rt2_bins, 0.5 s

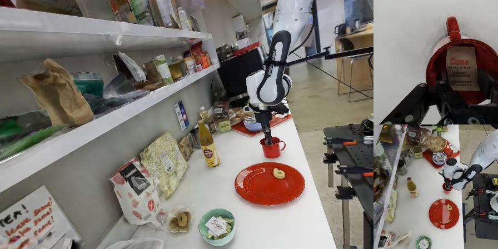R 437 -121 78, 0 0 -100, -18 98 0, 43. Camera 346 746 537, 48 -83 -29, -87 -40 -31

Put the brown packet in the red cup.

0 129 128 128 128 128 127 84
